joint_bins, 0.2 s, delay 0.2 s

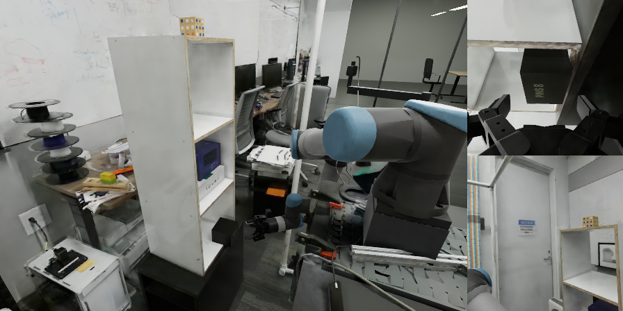R joints -245 25 49 -73 -17 -91, 513 -226 -556, 74 67 0, 0 0 -100, 85. Camera 162 617 269, 41 -81 -41, -89 -45 0

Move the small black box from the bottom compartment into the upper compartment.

134 129 125 131 135 128 255
